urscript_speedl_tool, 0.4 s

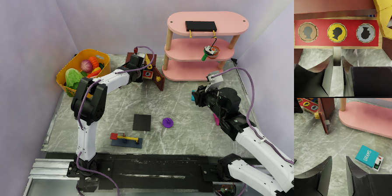R 235 629 450, -33 26 91, 94 -1 35, 26. L -47 764 644, 14 69 71, 98 0 -19, 14. Camera 846, 1 83 55, 100 -1 0

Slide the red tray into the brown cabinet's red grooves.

speedl(in_tool([0.000, 0.000, 0.000, 0.00, 0.00, 0.00]), a=5) # right
rq_move(177) # right
speedl(in_tool([0.020, 0.002, 0.018, 0.04, 0.00, -0.04]), a=5) # left
rq_move(255) # left
